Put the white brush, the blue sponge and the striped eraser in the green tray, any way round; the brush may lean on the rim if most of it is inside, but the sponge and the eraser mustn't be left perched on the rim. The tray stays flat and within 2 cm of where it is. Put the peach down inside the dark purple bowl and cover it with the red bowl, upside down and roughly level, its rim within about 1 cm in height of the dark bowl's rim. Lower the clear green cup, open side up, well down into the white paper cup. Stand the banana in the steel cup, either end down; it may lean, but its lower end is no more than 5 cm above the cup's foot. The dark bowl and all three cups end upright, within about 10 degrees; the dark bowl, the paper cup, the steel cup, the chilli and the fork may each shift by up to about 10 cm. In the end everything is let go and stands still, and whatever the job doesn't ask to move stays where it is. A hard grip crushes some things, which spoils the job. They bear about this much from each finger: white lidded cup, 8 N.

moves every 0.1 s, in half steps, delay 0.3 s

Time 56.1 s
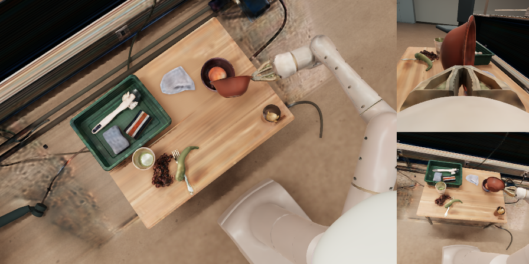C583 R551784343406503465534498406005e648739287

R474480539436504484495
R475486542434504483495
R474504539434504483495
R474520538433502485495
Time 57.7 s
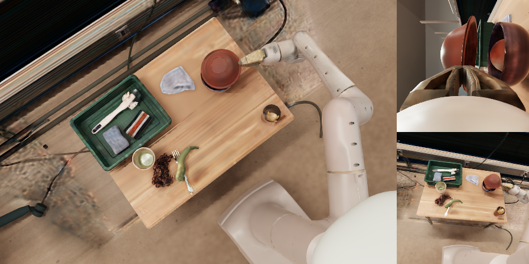C583 R542801360403494477506400503005e627757301

R489538496
R489544496
R493538495
R499530497
R501528498
R500526500
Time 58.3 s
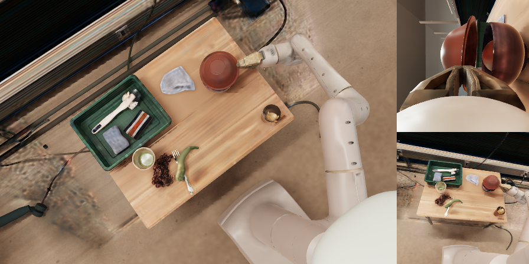C583 R541808359403493477506400503005e626760301

R502526501
R502526501
R501526498
R499524497
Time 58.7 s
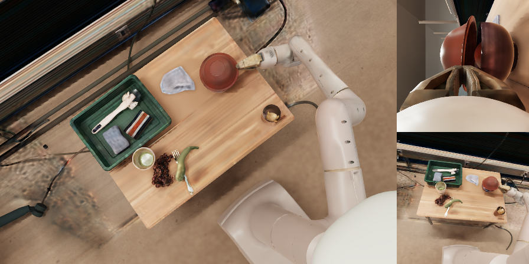C583 R541812359403493477506400503005e624764302

R501524498
R497516497
R492510497
R492504497500500500528
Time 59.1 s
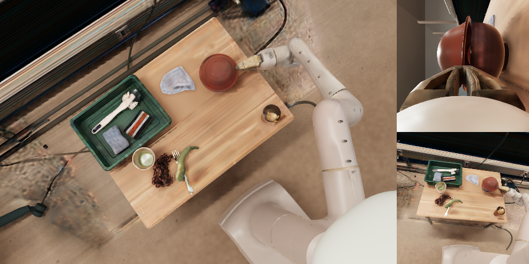C583 R542816359403493477506400503005e623767302

R494504498500500500528
R499502497500500500521
R499502497500500500505
hold
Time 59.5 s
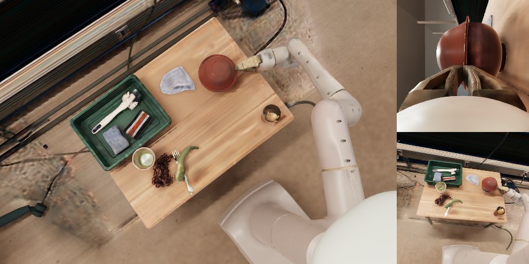C583 R541817359403493477506400503027e623768302

hold
hold
hold
hold
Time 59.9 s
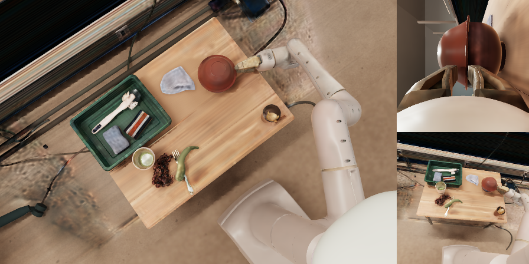C583 R540817359403493477506400503032e623768302

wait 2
R517500506
R537500511
R554494517501500498511
R562486517501500496511
R552458516504500489533
R538436511504502482527
R531412513507502481540
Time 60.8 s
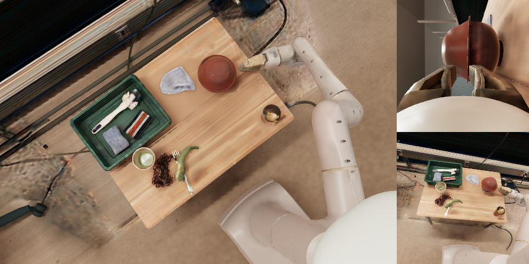C583 R549815361403494477505400503042e626766301

R531408513508500482529
R524424510508500484531
R516440508506500487518
R509466503502500494509
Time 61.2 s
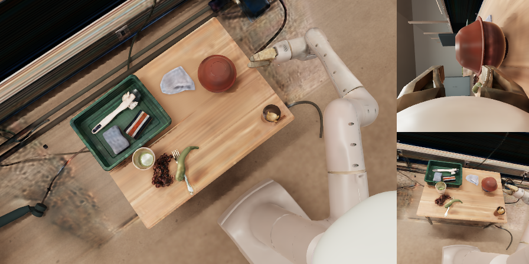C583 R556802363403508477492400500092e630753300

R506486502
hold
hold
hold
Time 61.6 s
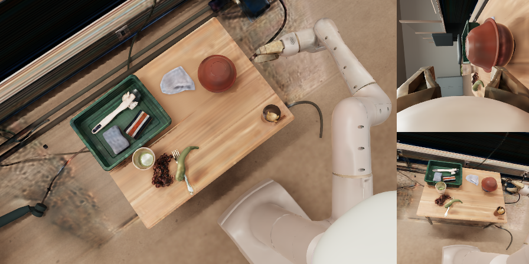C583 R558794364404513477487401498109e632744299

hold
hold
hold
hold
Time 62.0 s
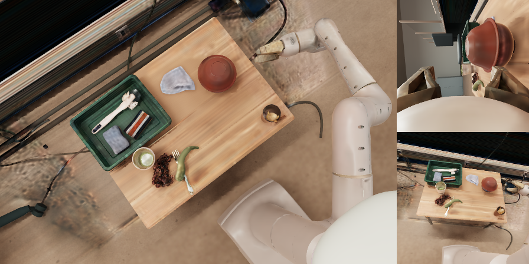C583 R558794364404513477487401498109e632744299

hold
hold
hold
hold
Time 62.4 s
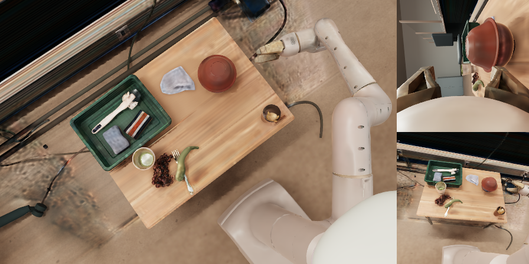C583 R558794364404513477487401498109e632744299

hold
hold
hold
hold
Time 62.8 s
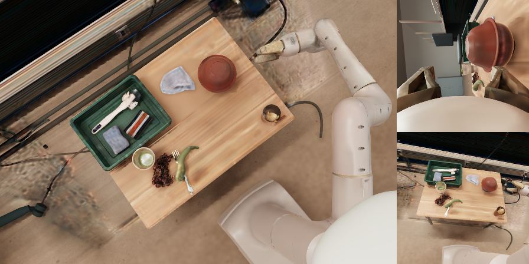C583 R558795364404513477487401498109e632744299

done
